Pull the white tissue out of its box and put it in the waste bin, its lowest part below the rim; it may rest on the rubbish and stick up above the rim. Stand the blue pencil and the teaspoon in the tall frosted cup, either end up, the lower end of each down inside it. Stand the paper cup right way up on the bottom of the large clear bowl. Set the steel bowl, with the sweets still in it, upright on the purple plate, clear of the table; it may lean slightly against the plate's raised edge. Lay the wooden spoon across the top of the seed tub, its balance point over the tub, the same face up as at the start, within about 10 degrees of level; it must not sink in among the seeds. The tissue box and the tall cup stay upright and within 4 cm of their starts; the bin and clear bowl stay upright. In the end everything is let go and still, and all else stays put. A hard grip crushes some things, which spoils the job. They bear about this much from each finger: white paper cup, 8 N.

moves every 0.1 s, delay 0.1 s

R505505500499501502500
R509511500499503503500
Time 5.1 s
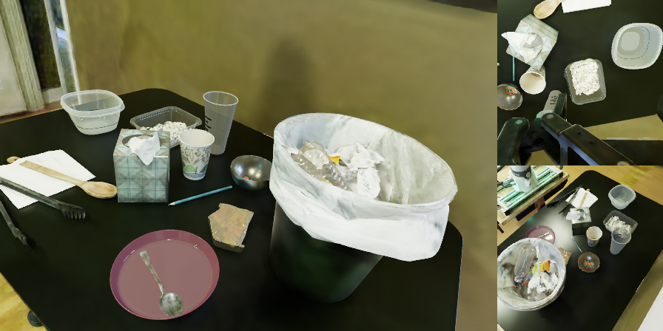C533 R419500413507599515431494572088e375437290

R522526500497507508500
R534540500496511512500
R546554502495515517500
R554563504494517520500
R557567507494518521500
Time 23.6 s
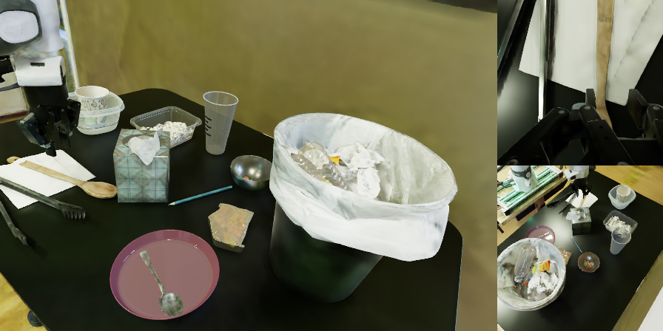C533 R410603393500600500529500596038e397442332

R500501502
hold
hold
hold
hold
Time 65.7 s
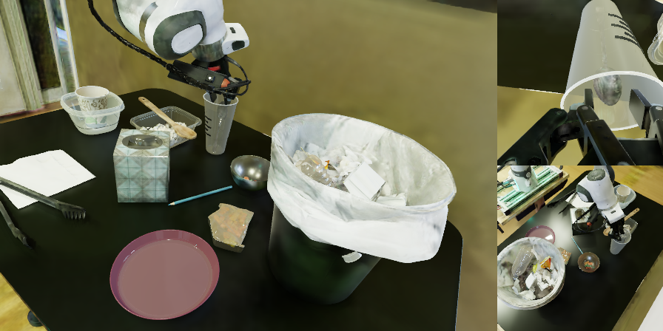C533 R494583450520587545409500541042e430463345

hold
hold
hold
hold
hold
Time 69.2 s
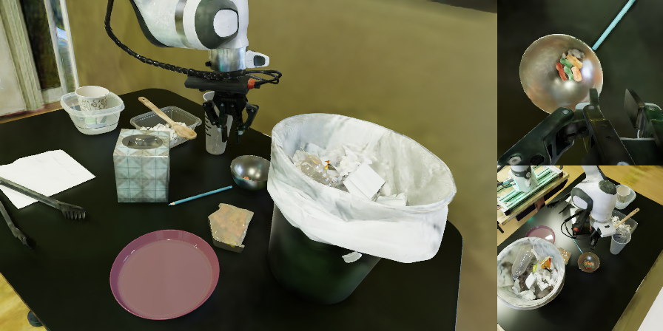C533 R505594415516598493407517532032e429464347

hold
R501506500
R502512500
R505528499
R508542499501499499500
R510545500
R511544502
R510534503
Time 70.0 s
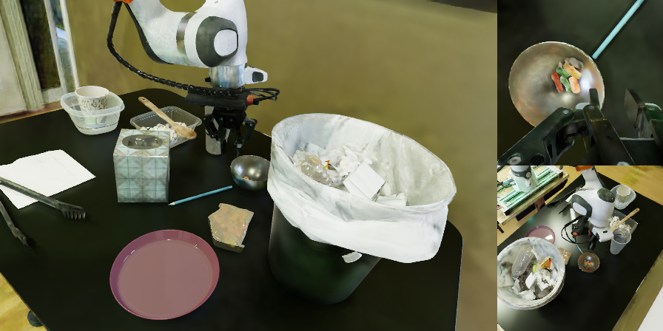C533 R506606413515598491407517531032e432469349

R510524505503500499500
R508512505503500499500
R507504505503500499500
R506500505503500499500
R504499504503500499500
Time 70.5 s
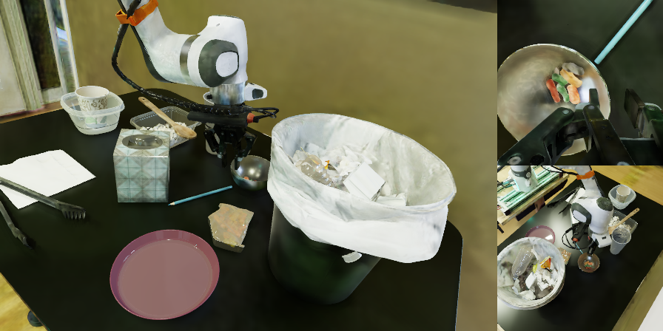C533 R507612414516598491407518531032e434474352

R503500503503500499500
R502501502
R502501501
hold
R498501500
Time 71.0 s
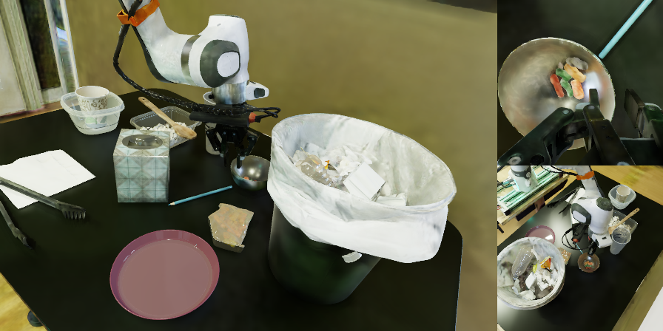C533 R509612414517598493407518532032e435474352

R497501500
R496500500
R497500500
hold
hold
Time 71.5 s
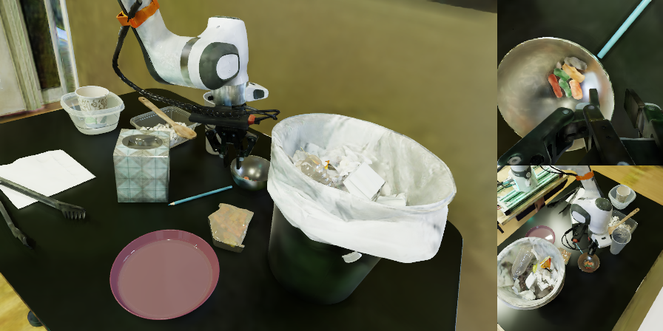C533 R508613414517598494407518532032e435475352

R500498499
R500498499
R500498499
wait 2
R499498500500500500468
R499498500500500500468
R499498500500500500472
R499499499500500500482
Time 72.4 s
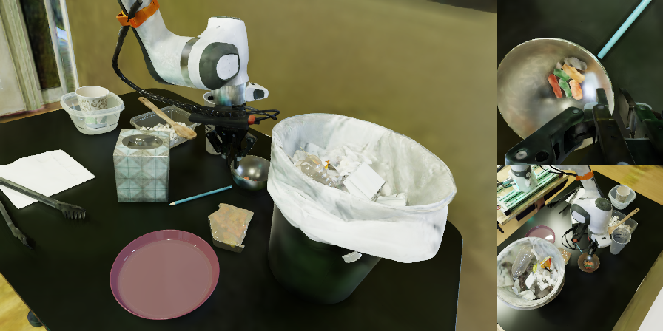C533 R508612414517598494407518532008e435475351

R499499499500500500492
hold
hold
R501498501
hold
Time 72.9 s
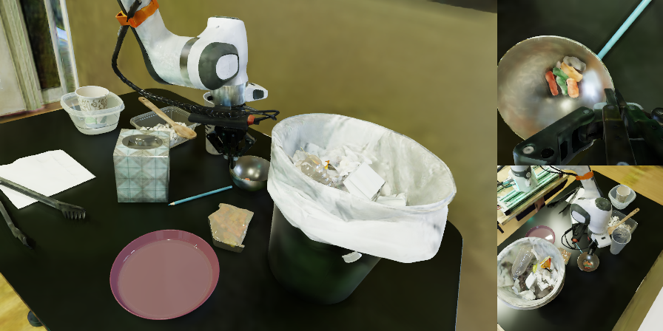C533 R508612414516598494407517532003e435474351

hold
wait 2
R500493499
R500485499
R498474496500502500497
R496465491499505501497
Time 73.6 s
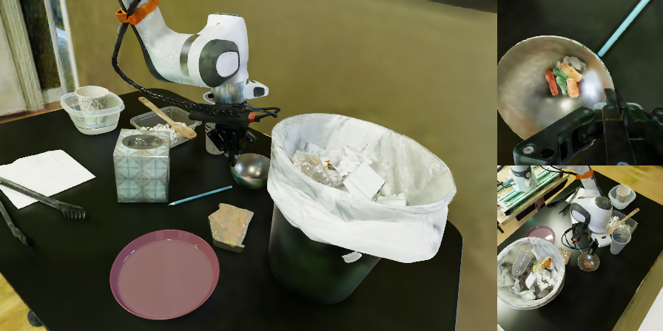C533 R508609415517598495407518532003e434472350

R488464472499513501497
R480466456498521502497
R471474437498528502497
R465481425498532502497
R460487419498534502497
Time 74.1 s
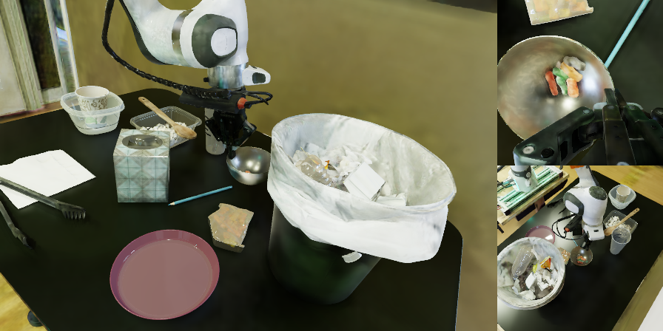C533 R505600404516598492416518551003e429463344

R458490419499535502497
R459492421501535501497
R460493423502534500497
R461494425502534500497
R462495427502534500497
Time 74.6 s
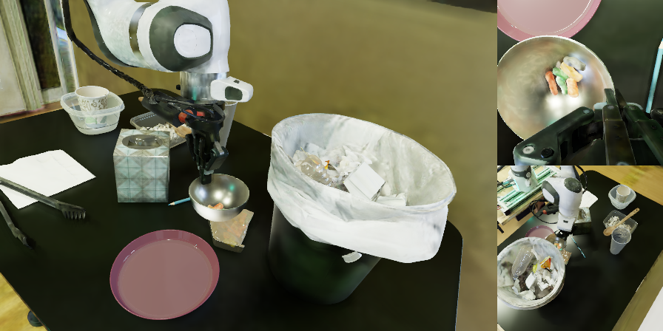C533 R492598372509598483445519581003e421451334

R467496437502531499497
R472497445502527499497
R481507464502520499497
R489516478501513499497
R498522491501507499497
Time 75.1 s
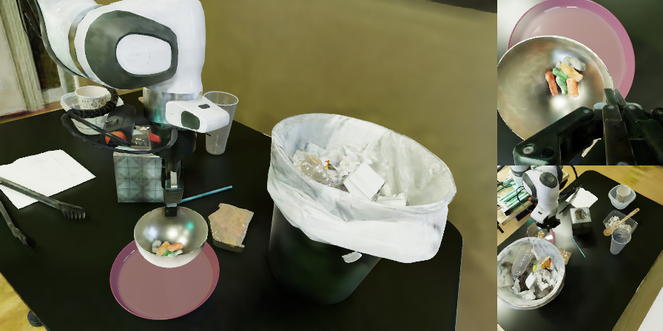C533 R480600349503598482476518595003e417445325

R504527498500504499497
R509527500500503499497
R511526501
R511519502
R512513503
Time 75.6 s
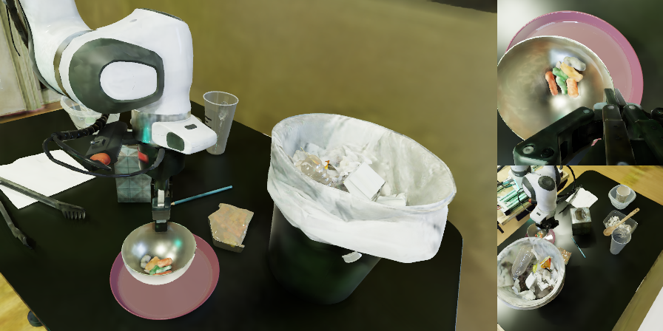C533 R477608347503598483479518596003e420447328

R513507504
R514504505
R514503505
R513503504
R511504503
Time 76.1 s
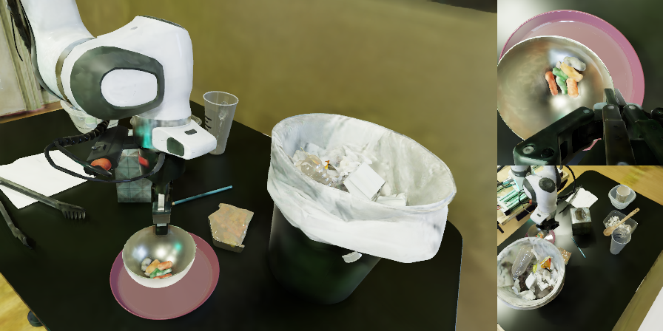C533 R478609347503598483480517596003e421448330

R507504501
R504503500
hold
hold
R498498499
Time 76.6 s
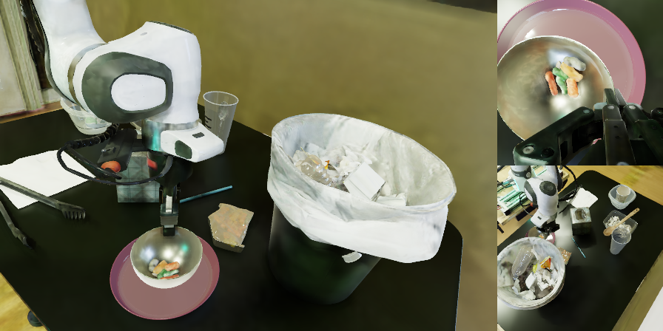C533 R481610348504598483481518597003e423450332

R498498499
R498498499
R498498499
R498498499
R498498499
R498498499
R498498500
R499497500
R499497500
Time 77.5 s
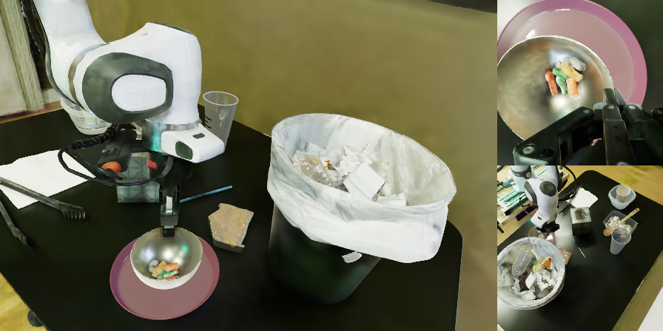C533 R480611348503598482480518596003e423450332

R499498500500500500529
R499498500500500500529
R499499500500500500527
R498500499500500500517
R498501499500500500508
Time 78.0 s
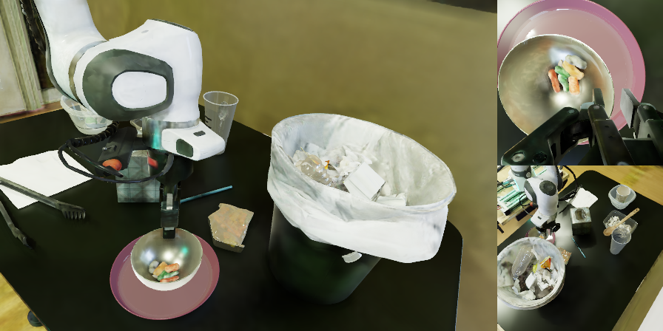C533 R481610348503598483481518597033e422450331

R498501499
R500501500
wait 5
R501494502
R500488503
R502475509500499500490
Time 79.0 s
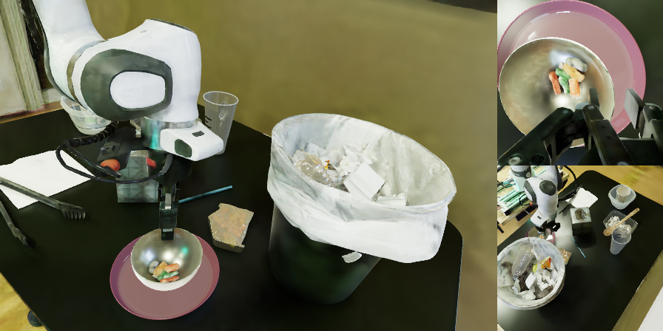C533 R480609348503598483481518597033e422449330

R502463514500498502490
R510467531500494505493
R519476546500491508500
R528490561501488512500
R535503570500486514500
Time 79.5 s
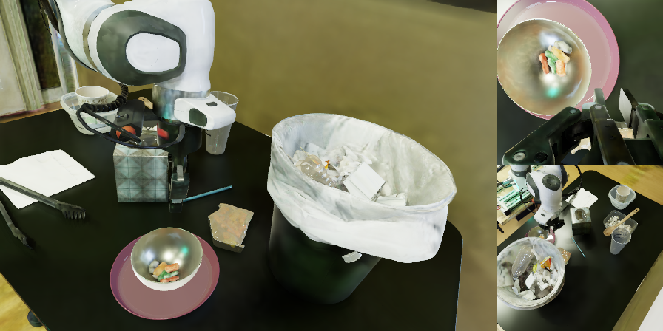C533 R483598360498599485472514595022e420448328

R541513574500485515500
R545521576499485516500
R545526575499485516500
R544527574499485516500
R539526564500488514500
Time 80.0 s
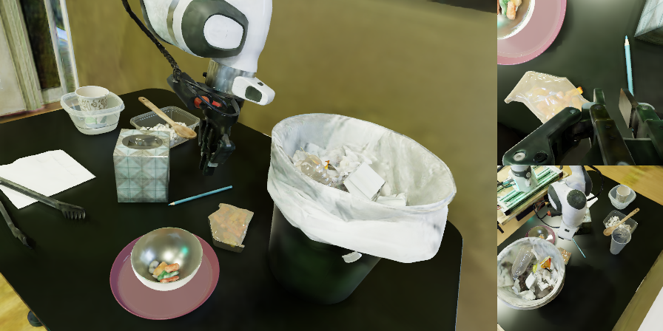C533 R495596387484597484452506587022e429459338

R533525555500490512500
R525522539500493509500
R519519528499495507500
R512516517499498504500
R507514511499499503500
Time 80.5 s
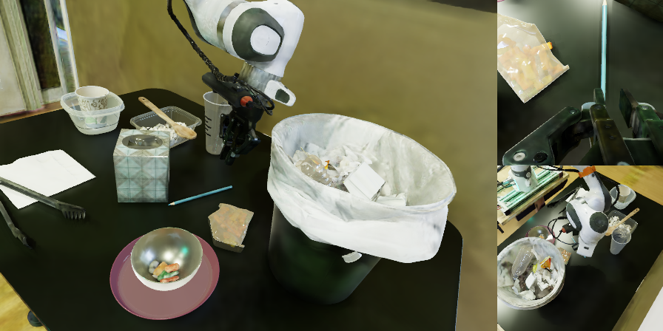C533 R503599400476596483443501582022e439473346

R503512506
R501511504
R501511503
R500511502
R500510502
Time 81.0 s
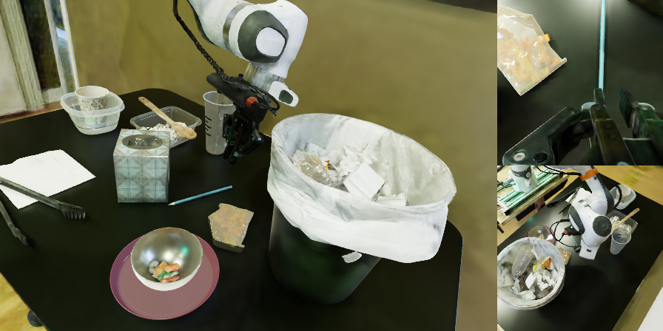C533 R504601402475595482443500582022e441476347

R500508501
R500504501
hold
R500498500
R500497500
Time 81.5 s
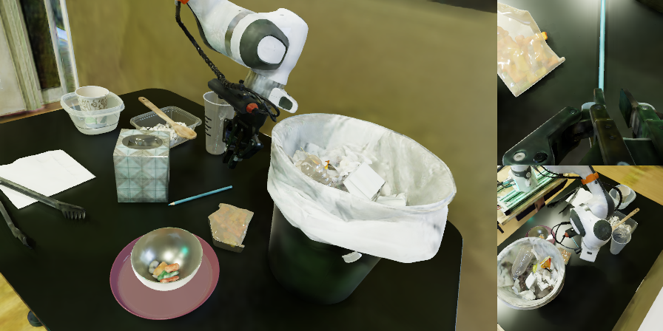C533 R505603402474595482443500582022e442479348

R499498499
R499498499
R499499499
R499499499
R499499499
R499499499
R499499499
R499505499
R499510499
R499526499
R499540500
R501547501
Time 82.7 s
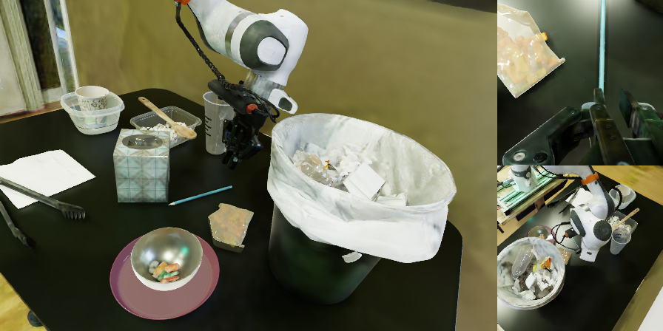C533 R504606401473594481443500582022e442481348

R503548503
R506539505
R508530506502501498500
R509521508502501498500
R509516507502501497500
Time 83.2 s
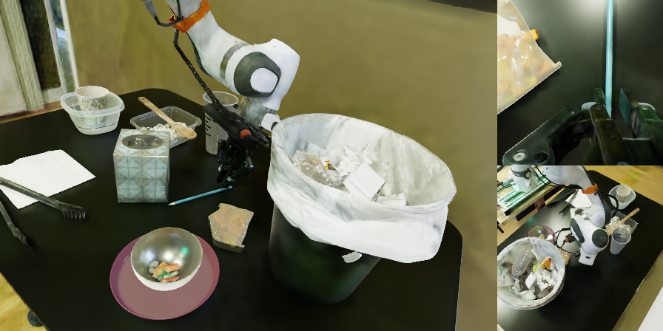C533 R502618400472594480443500582022e445486350

R508512507502500497500
R507509507502500497500
R506508506
R506507506
R506507505
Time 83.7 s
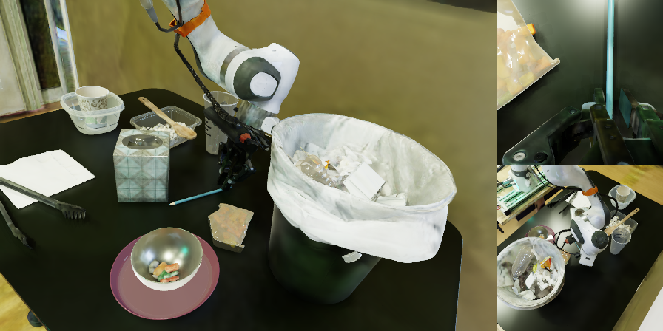C533 R503620401473594481443500582022e445488351

R506507505
R505507504
R504506503
R502504502
R501501501
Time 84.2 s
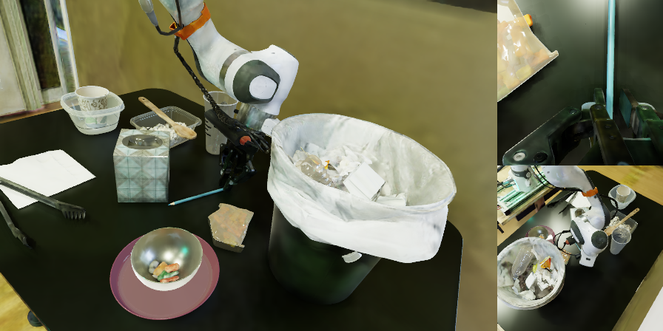C533 R504622402475595482443500582022e445489351

hold
hold
hold
hold
hold
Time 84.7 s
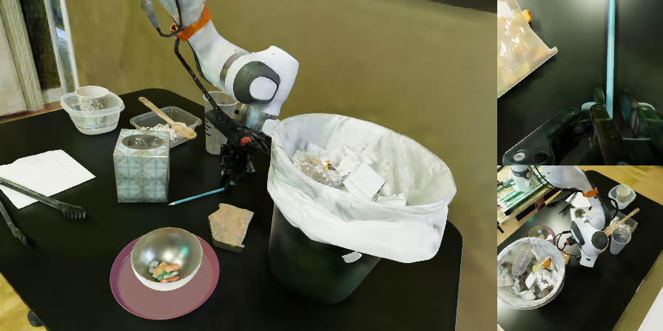C533 R505622402475595483443500582022e445489351

hold
R499499499499500501478
R499499499499500501478
R499499499499500501482
R499499499499500501492
R499499499499500501495
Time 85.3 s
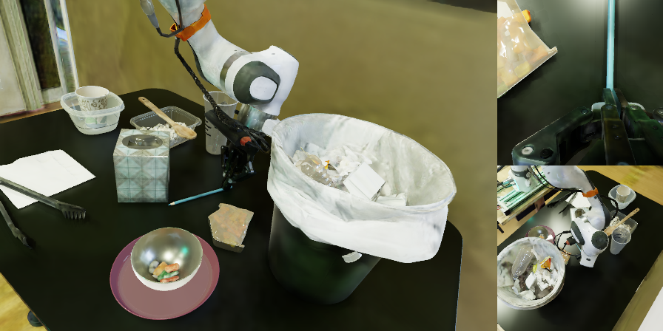C533 R505622402475595483443500582006e445489351

R499499499499500501495
R500500499500500500495
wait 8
R503494498
R505488496
R508469495504497498495
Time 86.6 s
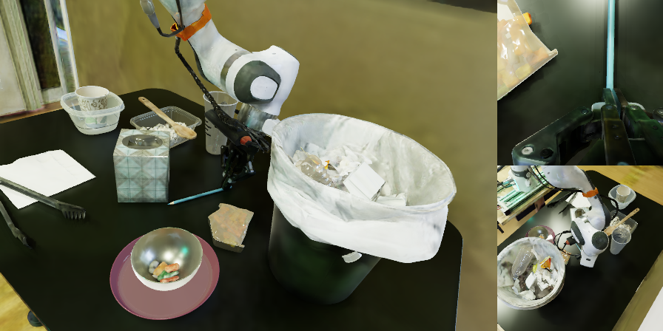C533 R504621402474595482443500583006e445488350

R510450494507495496495
R507431498515489493495
R499420500521484491495
R489415503525481489495
R482416504527480489495
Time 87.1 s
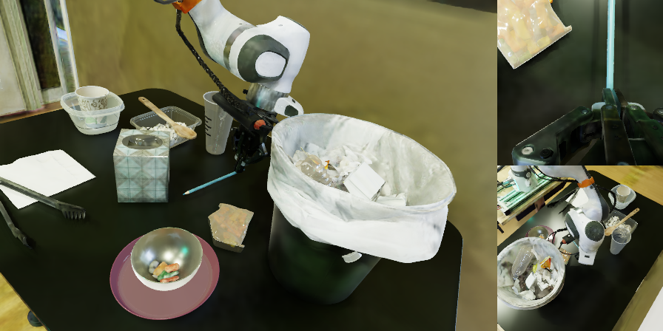C533 R512602405485599497434492575006e442475343

R477419506528480488495
R476423508528479488495
R477428512527479487495
R478431515527479486495
R479435522526480485495
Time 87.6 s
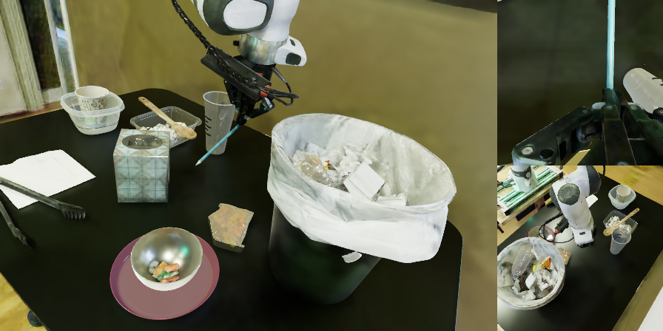C533 R508576413494596529418479554006e433455329

R480439526526480484495
R481443532525480484495
R482447536525480484495
R483451541525481484495
R484453544525481484495
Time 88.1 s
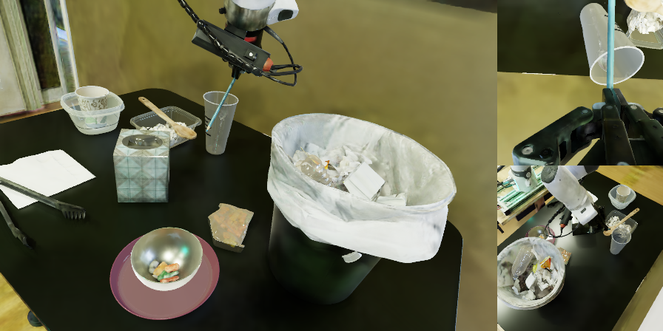C533 R502554429498580560405479525006e426448321

R485456547525482484495
R487456551526482484495
R490462549524484485495
R493470546522485487495
R497482535517488491495
